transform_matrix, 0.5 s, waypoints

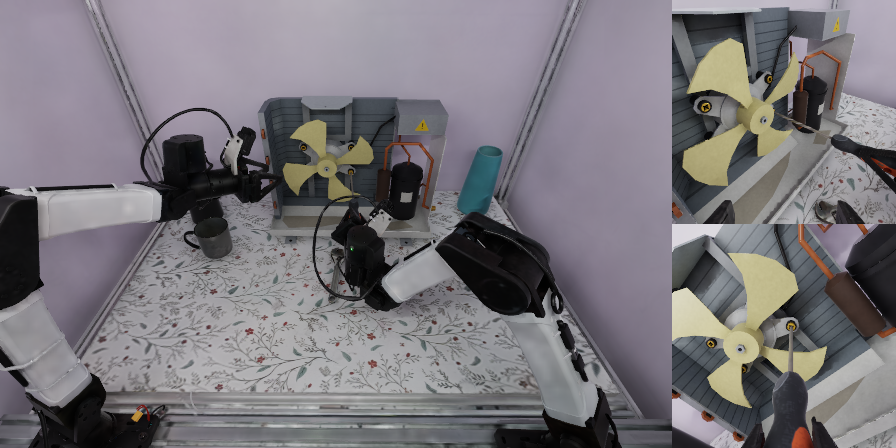R 444 -54 170, 100 4 5, 6 -73 -68, 28. L 455 142 278, 62 -76 -19, -77 -64 0, 60. Camera -176 -38 661, 77 4 -64, 4 -100 -1
right matrix: -0.004 0.061 0.998 0.444 -0.684 -0.728 0.042 -0.054 0.729 -0.683 0.045 0.170; gripper: 0.028
left matrix: 0.120 -0.772 0.624 0.455 -0.146 -0.635 -0.759 0.142 0.982 0.000 -0.189 0.278; gripper: 0.060

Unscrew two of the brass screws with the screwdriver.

right matrix: -0.033 0.125 0.992 0.445 0.411 -0.902 0.128 -0.054 0.911 0.412 -0.022 0.172; gripper: 0.000
left matrix: 0.128 -0.770 0.625 0.455 -0.144 -0.638 -0.757 0.142 0.981 0.007 -0.192 0.278
